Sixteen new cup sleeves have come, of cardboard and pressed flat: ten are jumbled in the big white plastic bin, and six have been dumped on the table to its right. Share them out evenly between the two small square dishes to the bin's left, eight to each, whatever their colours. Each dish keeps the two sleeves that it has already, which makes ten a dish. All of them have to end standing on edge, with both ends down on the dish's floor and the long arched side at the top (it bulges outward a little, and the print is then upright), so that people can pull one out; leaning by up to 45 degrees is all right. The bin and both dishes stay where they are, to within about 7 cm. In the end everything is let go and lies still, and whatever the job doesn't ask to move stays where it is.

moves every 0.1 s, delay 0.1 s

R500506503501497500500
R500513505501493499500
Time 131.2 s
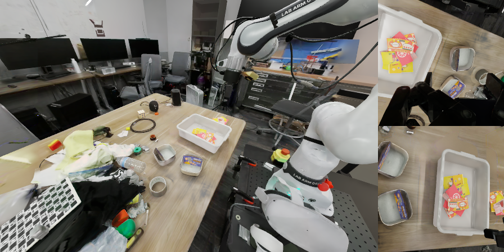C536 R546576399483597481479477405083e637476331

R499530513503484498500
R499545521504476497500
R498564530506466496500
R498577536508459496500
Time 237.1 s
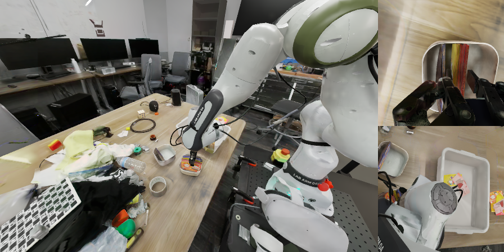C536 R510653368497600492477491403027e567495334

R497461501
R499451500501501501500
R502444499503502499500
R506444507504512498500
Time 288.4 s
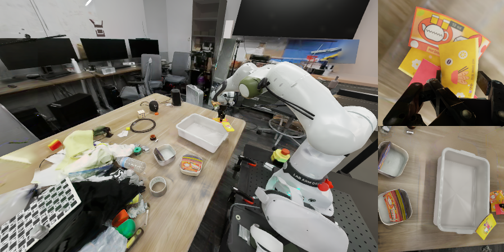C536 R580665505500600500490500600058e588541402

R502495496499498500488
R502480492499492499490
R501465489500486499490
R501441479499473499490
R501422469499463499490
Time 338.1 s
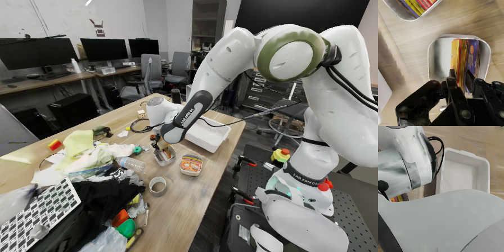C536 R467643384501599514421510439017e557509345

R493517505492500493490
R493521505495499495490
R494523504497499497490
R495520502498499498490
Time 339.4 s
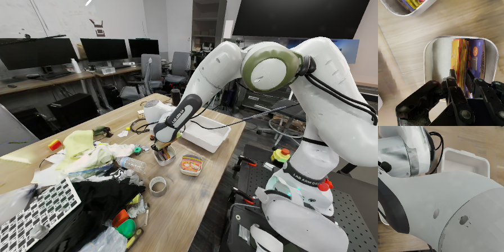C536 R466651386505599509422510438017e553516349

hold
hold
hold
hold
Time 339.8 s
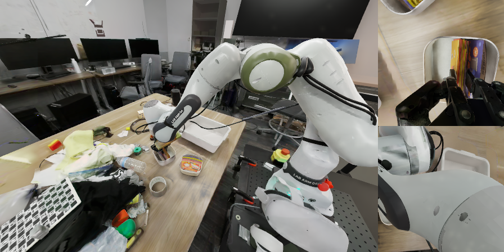C536 R465651386506599509422510438017e553517350

hold
hold
R501501499500500500514
R501503500
R501504500500500500505
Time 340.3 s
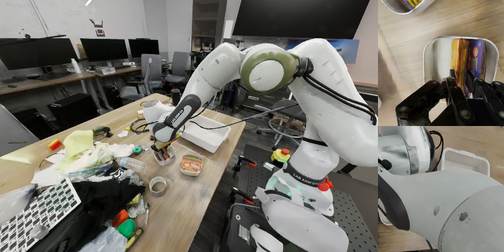C536 R466652386506599509422510438026e553517350

R501505500
R501504500
R500503500500500500506
R499500500500500500506
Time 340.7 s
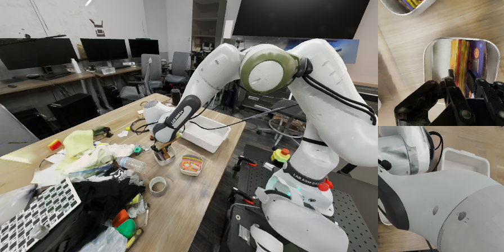C536 R466652386506599509422510438025e553518350

R499498500
R499493499
R500488499
R500481498
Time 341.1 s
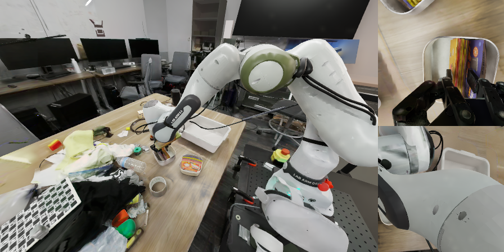C536 R465651386506599509422510438028e553517350

R501475497
R502466496498500501500
R503459495497500502500
R509449494495500503500
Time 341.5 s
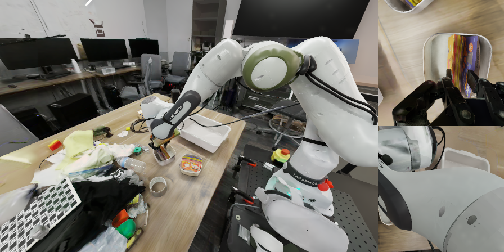C536 R463643386505600507422508438028e556513350

R516441492493500504500
R530433488493500504514
R542427484495500503514
R554423479497500502526
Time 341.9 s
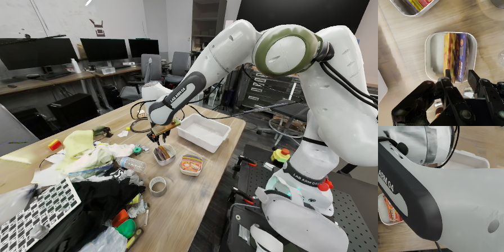C536 R464627385501600501422501438039e563503349

R563421474498500501516
R568421471499500500528
R571422470499500500521
R566430473500500500523
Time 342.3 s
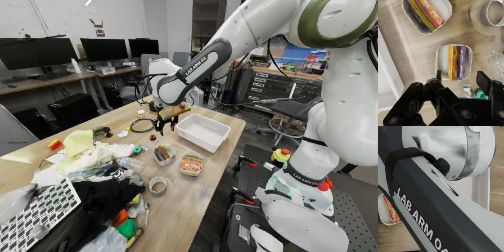C536 R479600379500600500422500438068e582487344

R561438476500500500514
R550456481500501500514
R540471486501501500508
R528488491
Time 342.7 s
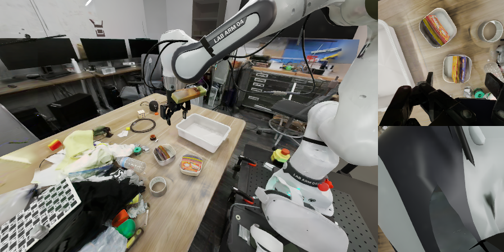C536 R490585374500600499422500437083e595479340

R519498495
R514503497
R511504498
R509503499
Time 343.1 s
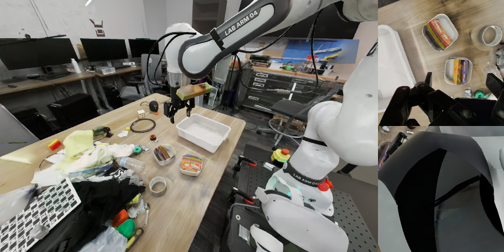C536 R493584373501600499422500437083e600478338

R509503499
R507501500
R505500500
R502499501
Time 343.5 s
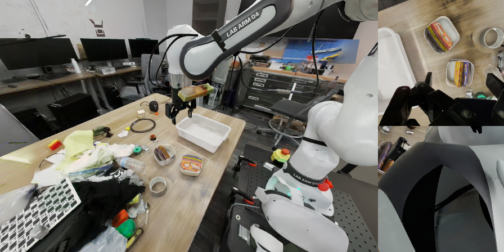C536 R495585372501600499422500438083e601477338

hold
R499501502
R498501502
R498501502
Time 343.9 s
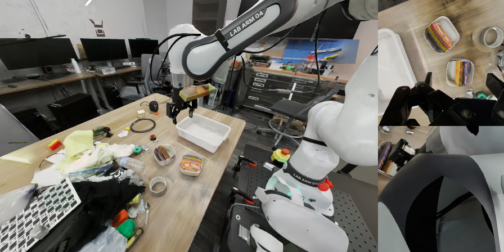C536 R495585372500600500421500438083e602477337

R499501502
R499501501
hold
hold
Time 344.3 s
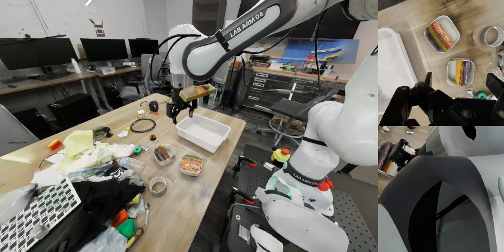C536 R495585373500600500421500438083e602477337

hold
hold
hold
hold
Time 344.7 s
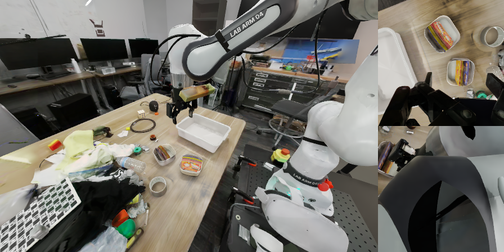C536 R495585373500600500422500438083e602477337

hold
hold
hold
hold
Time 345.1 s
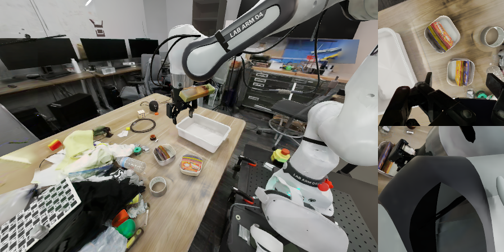C536 R495585373500600500422501438083e601477337

hold
hold
hold
hold
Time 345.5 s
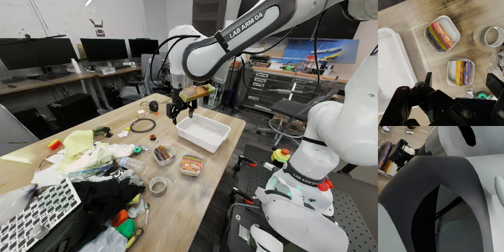C536 R495585373500600500422501438083e601477337

done
